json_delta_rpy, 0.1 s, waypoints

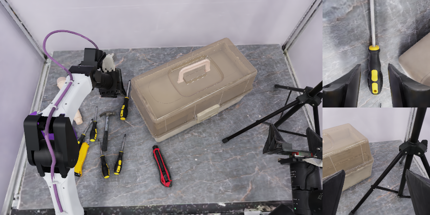R 223 -293 305, 98 -14 13, -14 -99 -2, 89. L 491 198 66, 39 -34 -86, -10 -94 33, 37. Camera 28 37 842, 45 0 -89, -3 -100 -1

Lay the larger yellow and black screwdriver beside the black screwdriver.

{"right": {"position": {"x": 0.0, "y": 0.0, "z": 0.1}}, "left": {"position": {"x": -1.6, "y": -12.1, "z": -39.5}, "rotation": {"roll": -0.9, "pitch": 2.1, "yaw": 0.2}}}
